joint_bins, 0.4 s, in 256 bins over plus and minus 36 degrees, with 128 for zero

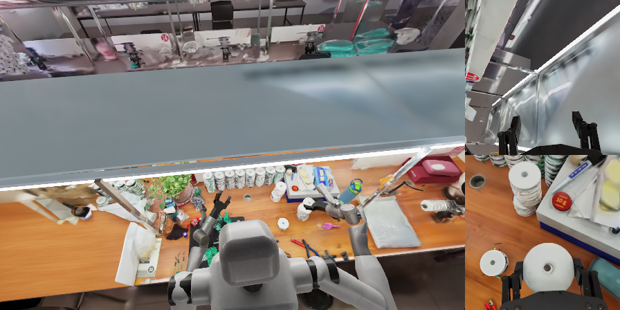R joints -36 51 39 -111 27 45 48, 375 -415 207, 61 31 -73, 45 -89 0, 66. L joints 14 10 8 -102 -131 34 -4, 445 69 270, 77 -57 30, 9 56 82, 71. Camera -80 50 1267, 63 -4 -77, -9 -100 -3

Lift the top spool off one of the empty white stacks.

135 124 119 131 134 125 125 192 128 128 128 128 128 128 128 255
